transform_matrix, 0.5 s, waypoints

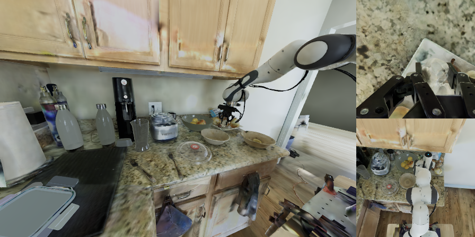R 710 -80 80, 7 1 -100, 89 44 6, 40. Camera 83 654 392, 87 -38 -31, -38 -92 4
matrix: -0.443 0.894 0.066 0.710 0.896 0.444 0.008 -0.080 -0.022 0.062 -0.998 0.080; gripper: 0.040

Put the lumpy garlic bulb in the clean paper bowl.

matrix: -0.222 0.968 0.118 0.611 0.975 0.222 0.013 0.100 -0.014 0.118 -0.993 0.114; gripper: 0.000
